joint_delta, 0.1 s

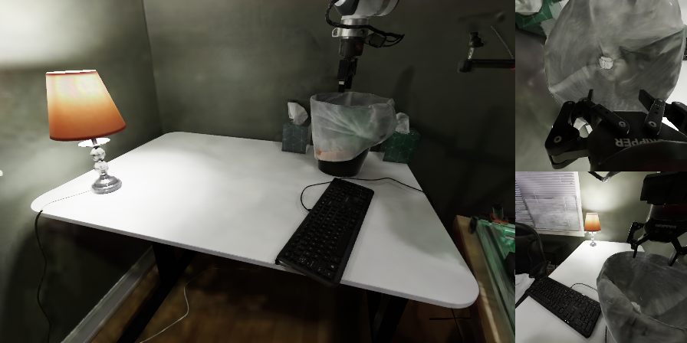R joints -30 23 -14 -91 6 114 -42, 501 -447 299, 0 0 -100, 6 100 0, 89. Camera 342 520 442, 41 -79 -45, -89 -47 1

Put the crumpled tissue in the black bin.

R502488497516496473504500
